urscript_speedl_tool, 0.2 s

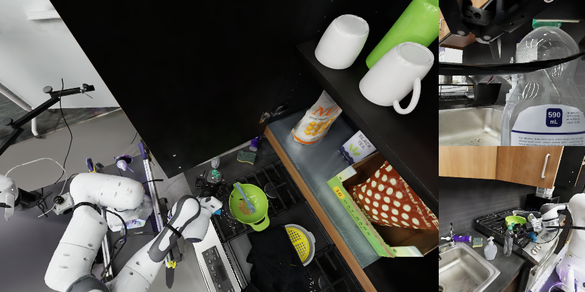R -27 1045 376, 22 27 94, 97 -1 -23, 88. Camera 1357, 0 89 45, 100 0 0

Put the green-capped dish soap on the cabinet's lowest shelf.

speedl(in_tool([-0.002, -0.001, 0.000, 0.00, 0.00, 0.00]), a=5)
rq_move(0)
